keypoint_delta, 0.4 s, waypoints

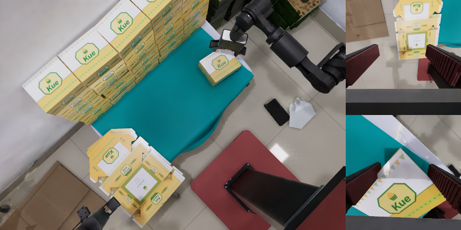R 238 1158 434, 2 100 8, 98 0 -22, 86. L -220 882 -200, -3 100 3, 73 0 68, 86. Camera 1204, 0 99 13, 100 0 0

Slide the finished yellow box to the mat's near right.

R506502487497501494495502485 L500501498500500500500500500
